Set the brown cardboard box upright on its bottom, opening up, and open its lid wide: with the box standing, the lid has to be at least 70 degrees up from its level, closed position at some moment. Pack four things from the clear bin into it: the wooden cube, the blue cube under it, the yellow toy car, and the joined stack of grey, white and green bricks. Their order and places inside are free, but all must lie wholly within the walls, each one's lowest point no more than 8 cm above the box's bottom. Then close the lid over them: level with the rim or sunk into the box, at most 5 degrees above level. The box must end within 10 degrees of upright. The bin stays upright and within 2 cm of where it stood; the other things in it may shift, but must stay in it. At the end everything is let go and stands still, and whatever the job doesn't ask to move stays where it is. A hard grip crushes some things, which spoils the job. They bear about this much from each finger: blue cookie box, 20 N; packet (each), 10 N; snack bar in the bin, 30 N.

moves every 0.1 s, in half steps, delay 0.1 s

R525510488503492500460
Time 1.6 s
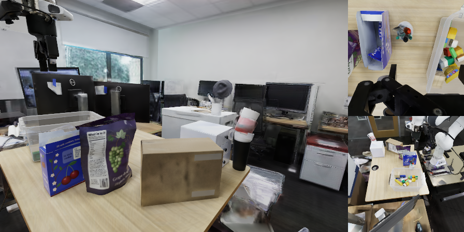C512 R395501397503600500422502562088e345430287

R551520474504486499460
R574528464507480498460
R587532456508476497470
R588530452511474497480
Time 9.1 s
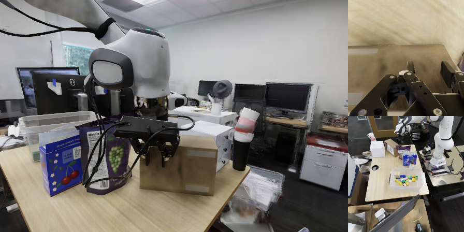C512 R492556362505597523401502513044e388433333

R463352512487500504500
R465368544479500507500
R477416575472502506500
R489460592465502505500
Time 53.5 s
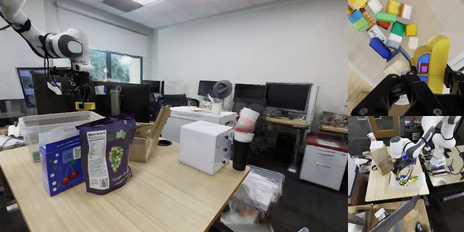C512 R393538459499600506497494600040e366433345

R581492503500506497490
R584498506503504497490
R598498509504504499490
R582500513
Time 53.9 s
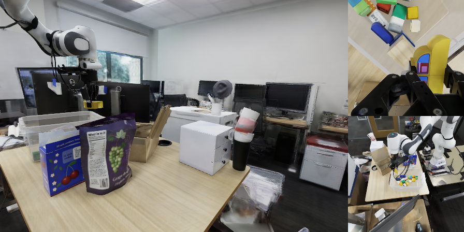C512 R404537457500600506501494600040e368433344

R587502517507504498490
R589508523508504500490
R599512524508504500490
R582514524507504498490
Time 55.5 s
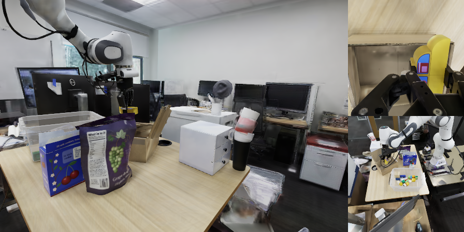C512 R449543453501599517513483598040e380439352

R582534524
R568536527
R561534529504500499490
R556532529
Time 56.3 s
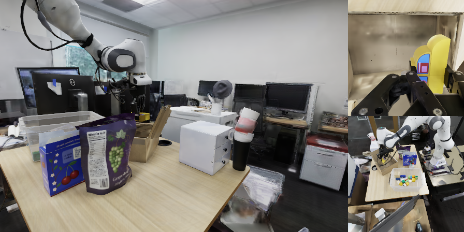C512 R461549453502598518515482597040e385444357

R537522525
R537522525
R534520525
R529516525
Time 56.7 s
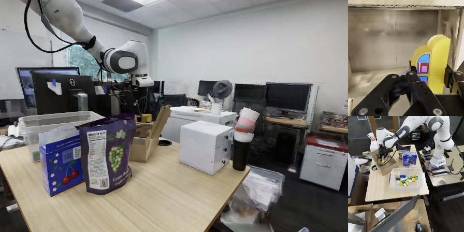C512 R463550453502598518515482597040e386445358

R524514527
R520512525
R520512525
R522512524
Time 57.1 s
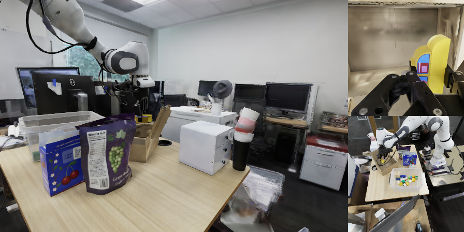C512 R464551454502598518515482597040e387446359

R520512520
R514510514
R509504508
R501500504
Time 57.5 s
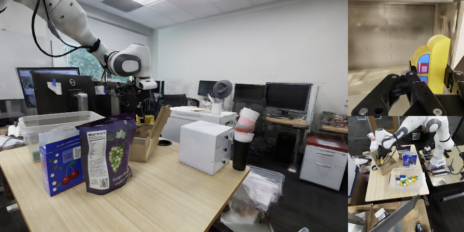C512 R467553456502598519514481597040e389448360

R499496501
R496494499
R497496497
R496498496
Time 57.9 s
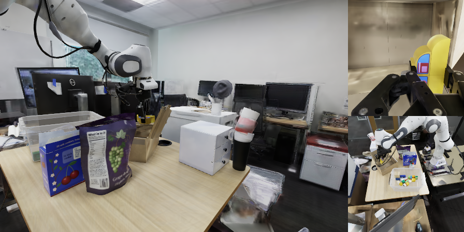C512 R467552457503598519514480597040e389449361

R496498496
R496498496
R496498496
R496498496
R496498496
R496498496
R496498496
R496498496
R496498496
R496498496
R496498496
R496498496
R496500496
R496500496
R497500497
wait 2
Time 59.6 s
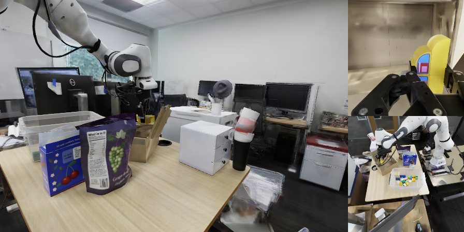C512 R466552456502598519514480597040e389448361

hold
R501530501
R501560504
R504574507
R514592514503502497490
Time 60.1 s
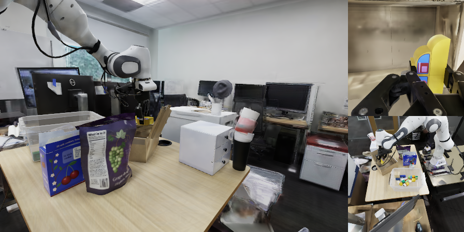C512 R464556455501598518515482597040e389450361

R521604518
R524598518
R524592518
R524578518
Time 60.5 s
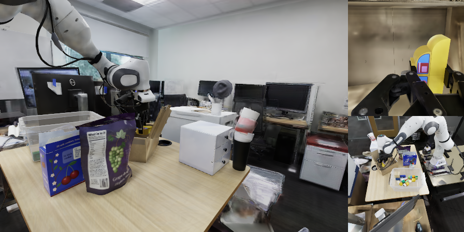C512 R464569456501598518516482597040e390454365

R524564521504498496490
R524554521504498496490
R526538522504498496490
R526534522
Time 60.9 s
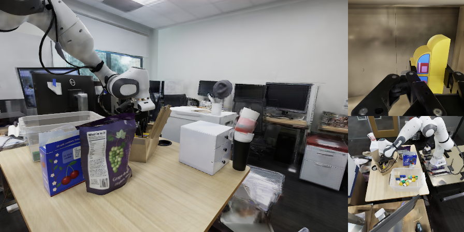C512 R464577456501598518515482597040e392457367

R526530522
R527532524
R527532524
R527534524
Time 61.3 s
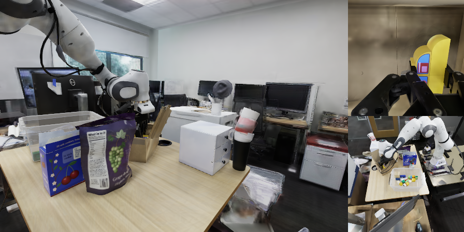C512 R464579456501598518515482597040e392458368

R527536524
R527530524
R527524524
R526518522
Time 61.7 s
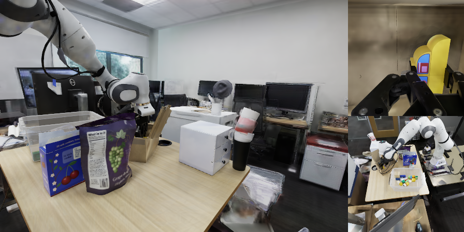C512 R464582456501598518515482597040e393460369

R526516522
R526514519
R523514517
R516512513
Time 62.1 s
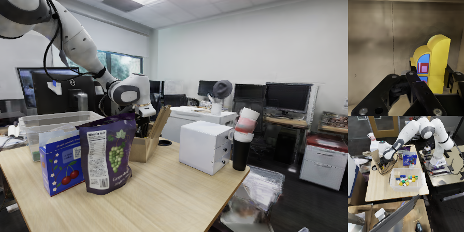C512 R466583458502598519515481597040e394461370

R509508508
R503502506
hold
R496502499
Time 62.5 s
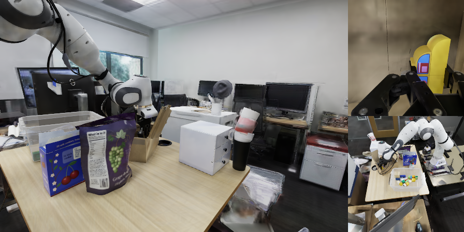C512 R468584459503598520514480597040e395463371

R496502496
R496502496
R496500496500500500514
R496500496500500500510
R494462492500500500510
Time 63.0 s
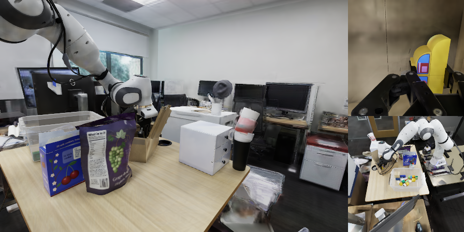C512 R468584459503598520514480597046e395463370

R496424487
R495382479499502501500
R493350470
R478334459492504503500
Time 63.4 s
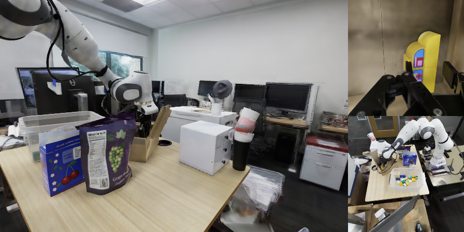C512 R469574461503597522514478596050e393459368

R463330450489508503500
R427350446486510503500
R396370443483512503500
R383406445483512503500
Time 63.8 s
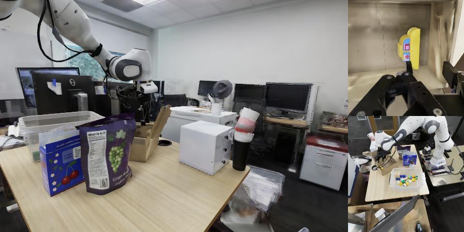C512 R464551459502598520515480597050e388449361

R382432446486512503500
R389450445486512503500
R423468444487512502500
R424472446487512502500
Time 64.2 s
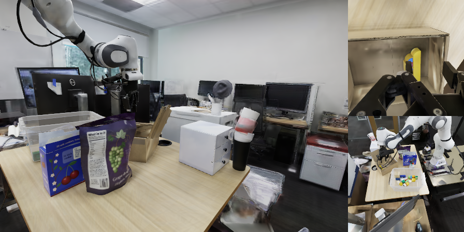C512 R447544458502599516518484597050e381441355

R420476447489512500500
R407474449487512502500
R426476453490510502500
R422480454490510502500
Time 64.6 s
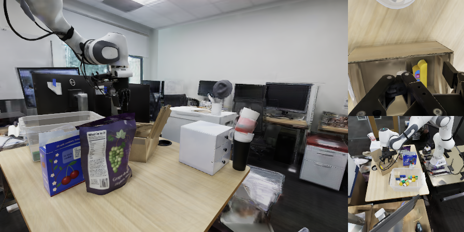C512 R436542456501599512521488597050e377438351

R420484453489510500500
R407488452489512500500
R426488456490510502500
R422494457490510502500
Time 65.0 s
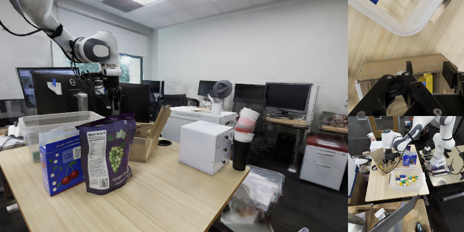C512 R425542454501600510523491597050e374436348

R420498456490510502500
R410502457489510500500
R429498459490510499500
R427504460490510499500
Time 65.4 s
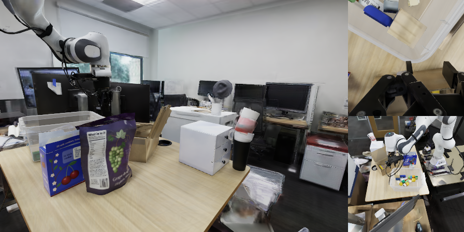C512 R413544453500600506525494597050e371434346

R427510460491510497500
R419516460490510499500
R437510464493508499500
R442520468494508497500
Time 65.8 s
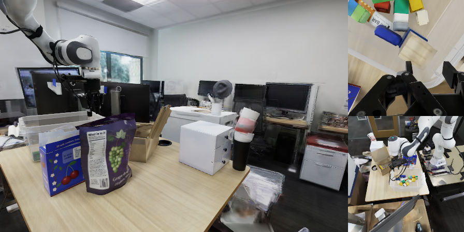C512 R402548451499600503527498596050e369434346

R444530468496510496500
R443538470496510496500
R454532472496508496500
R467534476497508497500
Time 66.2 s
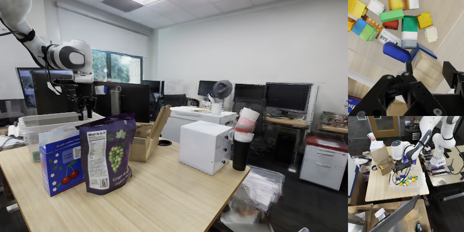C512 R393554450498600501529500596050e367434346

R483536480499508496500
R491538483499508496500
R491536486499506496500
R491530489497506497500
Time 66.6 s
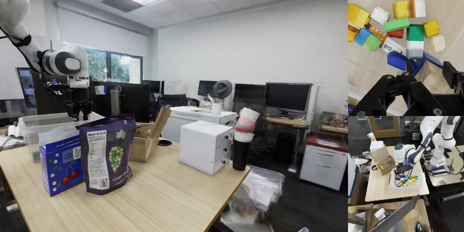C512 R390559448498600500529500596050e367435348

R491522489497506497500
R493518490499506499500
R493516490500506497500
R493516490500508497500
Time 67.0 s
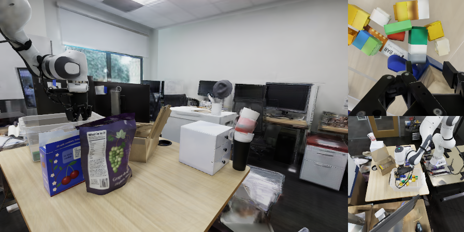C512 R390563448499600500529501596050e366436350

R490516490499508499500
R491510489499508499500
R493504490499506499500
R496500490499506499500
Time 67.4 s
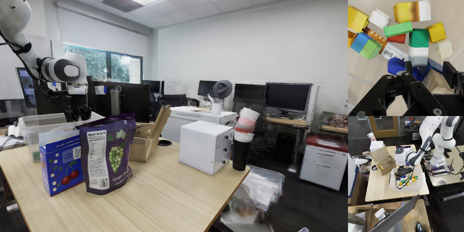C512 R389566448499600499530501596050e366436351

R497498492501506499500
R497496492501506499500
R496496490500506500500
R497496489
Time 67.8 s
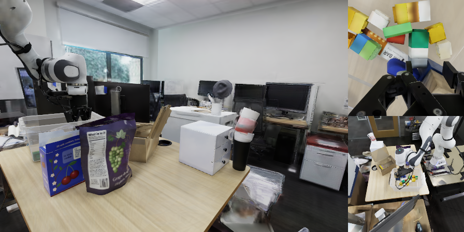C512 R389566448499600500530501595050e366436351

R498494490
R500494492
R501492493
R501492496
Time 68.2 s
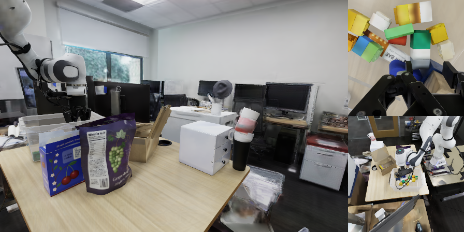C512 R388566448499600499532501595050e366436350

R501494496
R500496497
hold
hold
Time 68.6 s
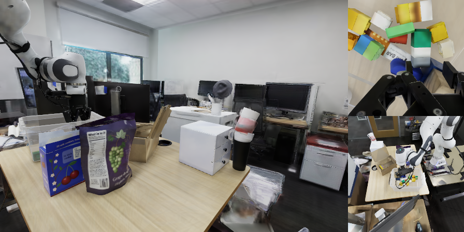C512 R388565447499600500532501595050e366436350

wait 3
R501526501
R501548501
R501554504
R502562507
R500560511
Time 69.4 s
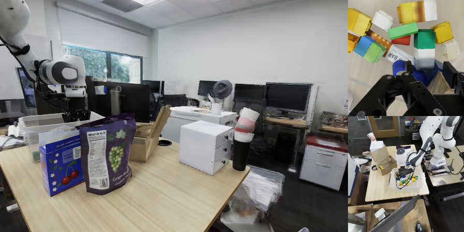C512 R388570446499600499533501594050e366437351

R499554513
R499544513
R499538513
R499534513500494500500
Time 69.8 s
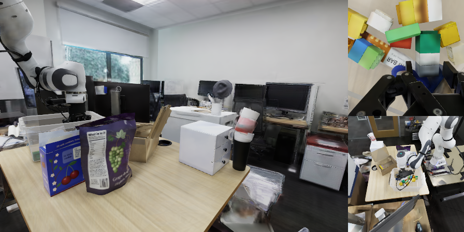C512 R388575446500600499534501594050e366439354

R499532513500494500500
R499534513
R500534514
R500532514
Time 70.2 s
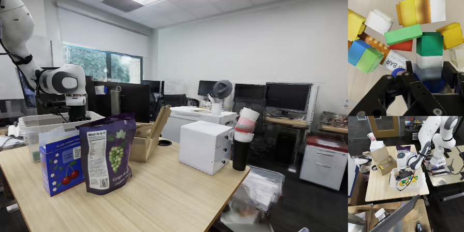C512 R388578445500600499533501594050e365440356

R500526514
R500520514
R500516514
R500514514
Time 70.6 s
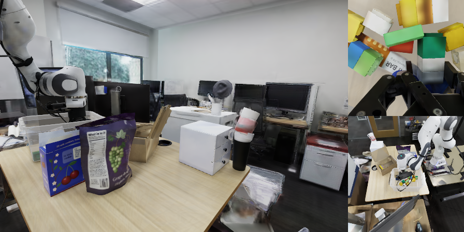C512 R388580445500600499533501594050e365441357

R502512513
R504510513
R504506510
R504502507
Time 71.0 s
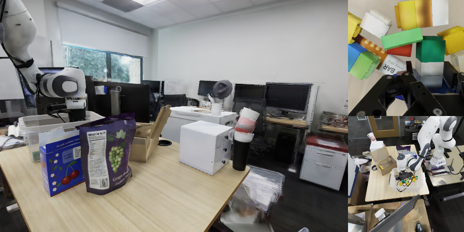C512 R388581447500600499531501595050e366442359

hold
hold
R499496499
R499498496
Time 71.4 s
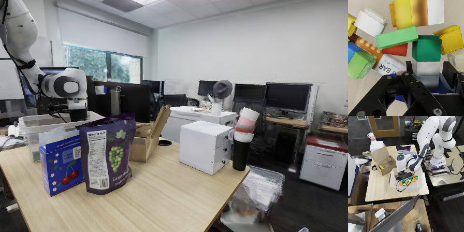C512 R389582447500600499531501595050e366442359

R499498496
R499498496
R499498496
R499498496
R499498496
R499498496
R499498496
R499498496
R499498496
R499498496
R499498496
R499498496
R500498497
R500498497500500500460
R500498497500500500460
R499498499500500500460
R499498499500500500465
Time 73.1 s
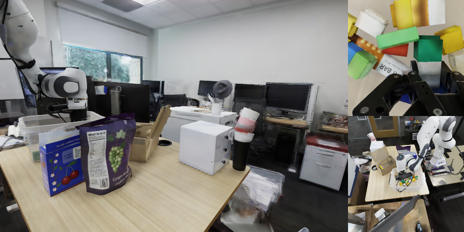C512 R389582447500600499531501595033e366442359

R499498499500500500467
R499498499500500500467
R499498499500500500467
hold
hold
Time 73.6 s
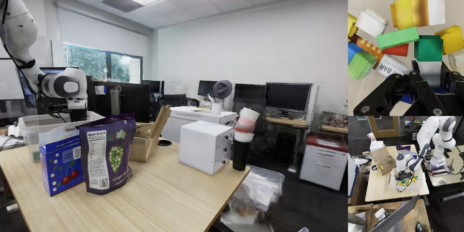C512 R388581447500600499531501595033e366442359

hold
hold
R497470497
R494442494
R493416493
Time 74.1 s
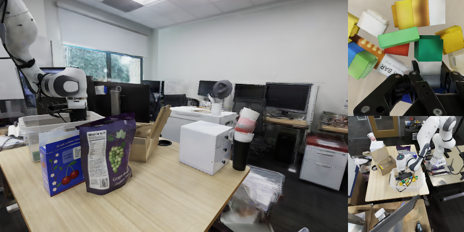C512 R388579447499600499531502595033e366441357

R493402490
R494388486
R494380483499500496490
R507368479494498497490
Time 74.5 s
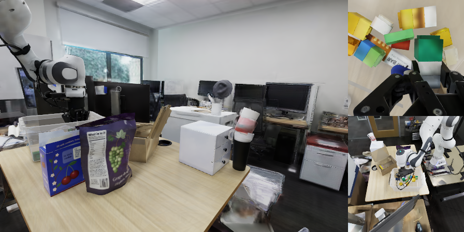C512 R386563446497600499530502595033e366435348

R518358479491498497490
R556364482490498496490
R589374489489496497490
R606406494489496497490
